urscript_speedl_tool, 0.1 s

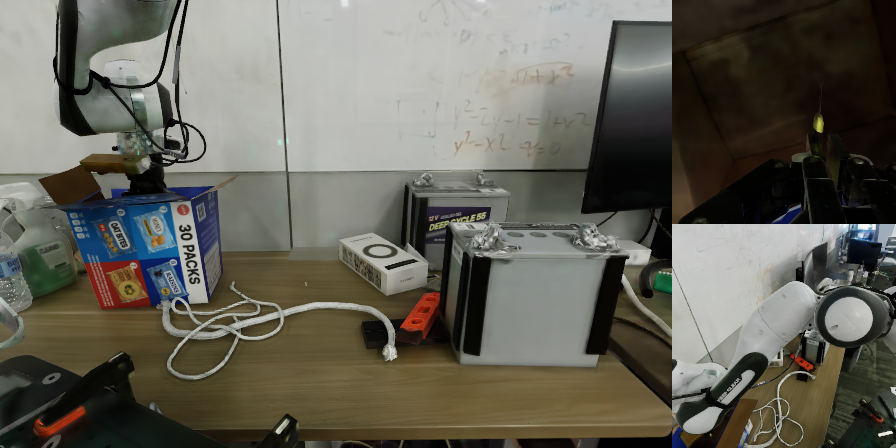R -419 273 784, -1 100 0, -97 -1 25, 12. Camera 424, -1 33 95, 100 2 0

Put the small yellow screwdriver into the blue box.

speedl(in_tool([-0.031, 0.012, -0.004, 0.00, 0.00, 0.00]), a=5)
rq_move(255)
